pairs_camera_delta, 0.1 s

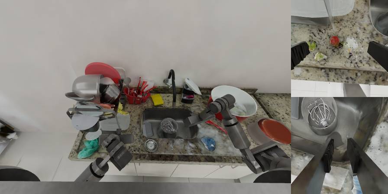R 314 192 876, -8 47 88, 95 -23 21, 22. L -147 254 770, -2 29 96, 100 -4 3, 96. Base. Camera 846, 0 -68 -74

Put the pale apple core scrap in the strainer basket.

R: position x=+0 y=+0 z=+0 grip=+1 | L: position x=-17 y=+25 z=+13 rotation rx=-5.7 ry=-0.7 rz=-1.7 grip=-1
